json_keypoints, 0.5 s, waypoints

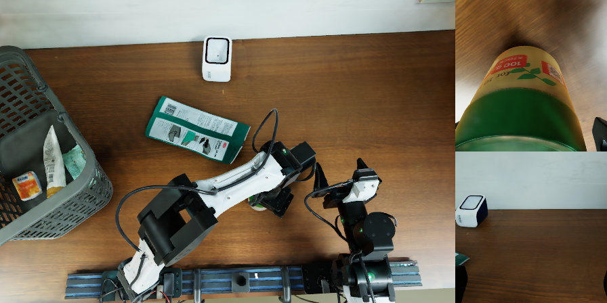R 244 -236 182, 99 9 -11, 9 -100 -2, 97. L 195 -60 58, -11 8 -99, -56 -83 -1, 88. Camera 21 16 906, 35 1 -94, -3 -100 -2
{"right": {"points": [125.0, -246.9, 195.8, 238.4, -177.4, 183.5, 249.0, -294.3, 181.0]}, "left": {"points": [208.3, -69.9, 176.6, 165.0, -105.1, 57.4, 225.8, -15.3, 58.1]}}

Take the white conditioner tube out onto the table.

{"right": {"points": [125.0, -246.9, 196.0, 238.5, -177.4, 183.8, 249.0, -294.3, 181.2]}, "left": {"points": [214.1, -60.7, 249.4, 172.2, -97.1, 129.8, 232.8, -6.2, 130.8]}}
